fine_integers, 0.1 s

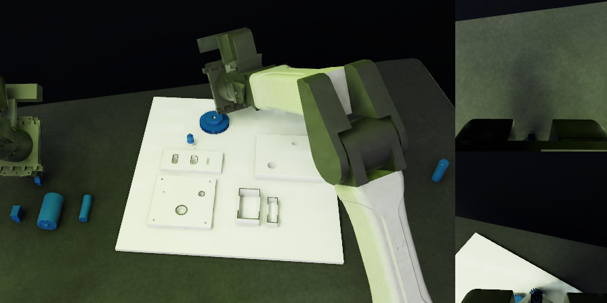R 592 -110 31, 77 18 -61, 22 -98 -1, 13. L 480 261 26, 57 -10 -81, -17 -99 0, 7. Camera -131 12 717, 65 -12 -75, -19 -98 0
59188,-11049,3104,-27144,-2916,-13316,1255,47972,26105,2585,29346,-2474,9420,686

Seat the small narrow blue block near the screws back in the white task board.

58996,-10978,3210,-27163,-2910,-13227,0,47993,26098,2590,29348,-2489,9421,0
